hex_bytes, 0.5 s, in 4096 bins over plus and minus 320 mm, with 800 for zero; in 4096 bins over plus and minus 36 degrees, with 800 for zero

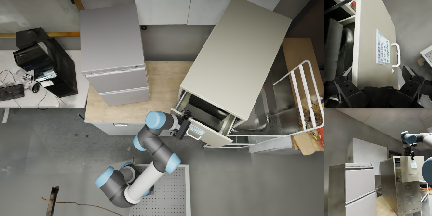R 131 1005 228, 57 82 11, -45 42 -79, 85. Camera 1720, 0 95 30, 100 0 0

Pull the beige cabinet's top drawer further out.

8248A57BD800800800000
